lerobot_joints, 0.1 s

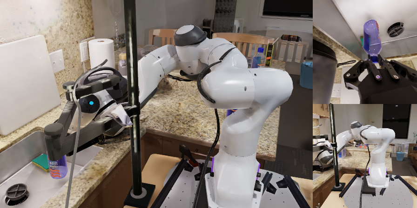R joints 22 81 70 -117 -142 120 99, 46 694 195, 28 65 -71, -90 43 4, 28. Camera -768 47 823, 87 24 -43, 27 -96 0
{"j1.pos": 21.8, "j2.pos": 81.2, "j3.pos": 69.5, "j4.pos": -117.0, "j5.pos": -141.8, "j6.pos": 119.7, "j7.pos": 98.6, "grip.pos": 32}

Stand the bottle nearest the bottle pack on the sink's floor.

{"j1.pos": 24.8, "j2.pos": 81.2, "j3.pos": 67.3, "j4.pos": -115.5, "j5.pos": -144.2, "j6.pos": 117.0, "j7.pos": 100.9, "grip.pos": 0}
